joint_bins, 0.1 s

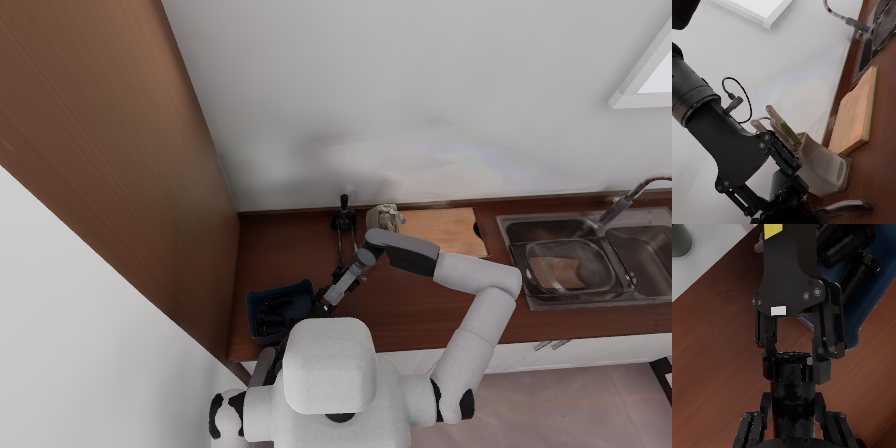R joints 100 40 -103 -105 17 12 63, 392 -33 202, 7 31 -95, 66 70 28, 42. L joints 28 10 15 -114 60 -28 -3, 362 -2 190, 74 -67 10, -25 -40 -88, 56. Camera -112 15 1281, 57 -4 -82, -7 -100 0

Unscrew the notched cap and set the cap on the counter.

128 128 128 128 128 128 128 0 129 126 127 129 91 128 110 51
